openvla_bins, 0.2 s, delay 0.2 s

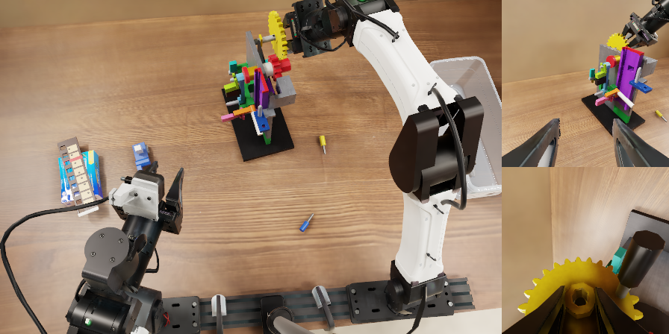R 72 -273 851, -51 -11 85, 24 94 26, 25. L -141 9 691, 26 -84 48, 97 24 -11, 44. Camera 891, -1 -37 -93

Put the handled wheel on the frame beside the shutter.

125 129 128 128 128 128 49 128 128 128 128 128 128 119
